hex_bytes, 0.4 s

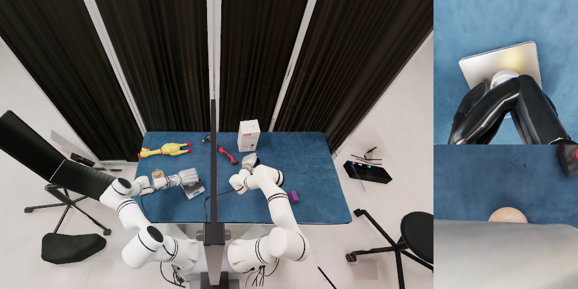R 213 1184 655, 6 99 -11, 2 11 99, 96, tips -37 73 132, -44 155 135, -39 76 79, -52 77 65, -65 78 52. L -138 1215 587, 3 100 -6, 95 -1 31, 53, tips 22 87 125, 42 130 141, 35 76 81, 48 79 68, 64 75 59. Camera 1246, 1 82 57, 100 -1 0

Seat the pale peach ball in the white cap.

7F28058DF7F77F48042D580A8347E97F37C480A80080080080080080080080080082373C48681680B7FF4888177BE83D7FD853805800800800800800800800800800
